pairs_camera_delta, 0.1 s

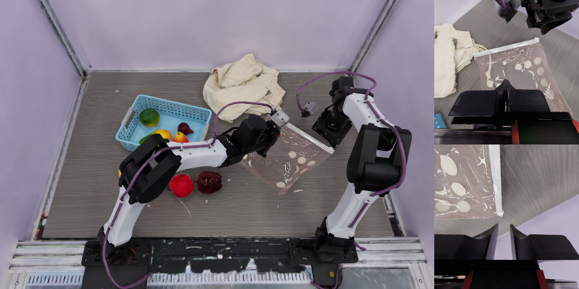R 405 -13 1014, 6 38 92, 61 -75 27, 30. L 186 -11 990, 72 -22 66, 59 70 -41, 0. Camera 943, 0 -52 -86

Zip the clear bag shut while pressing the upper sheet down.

R: position x=-5 y=+3 z=+6 rotation rx=+0.0 ry=+0.0 rz=-0.4 grip=-30 | L: position x=-3 y=+8 z=+6 rotation rx=-1.4 ry=-1.2 rz=+0.7
